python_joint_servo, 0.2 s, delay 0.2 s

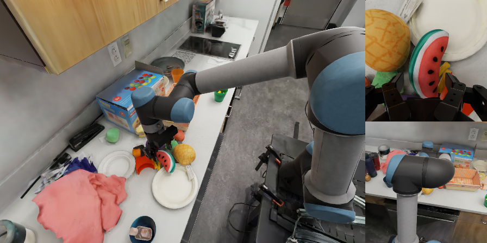R joints -178 -66 95 -109 -87 201, 568 166 59, -17 6 -98, 33 94 0, 67. Camera 342 486 685, 26 -62 -74, -92 -39 0
arm.servo_j([-3.112, -1.149, 1.654, -1.902, -1.510, 3.503])
arm.gripper.move(0.067)

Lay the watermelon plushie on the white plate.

arm.servo_j([-3.115, -1.116, 1.677, -1.936, -1.497, 3.506])
arm.gripper.move(0.063)
